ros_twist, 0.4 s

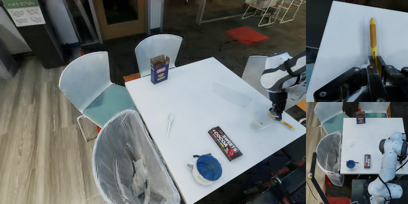R 405 -261 22, -56 -11 -82, -19 98 0, 10. Camera 286 562 672, 59 -29 -76, -43 -90 2

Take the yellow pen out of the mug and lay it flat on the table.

twist: {linear: {x: 0.000, y: 0.000, z: 0.000}, angular: {x: 0.00, y: 0.00, z: 0.00}}
gripper: {position: 0.000}
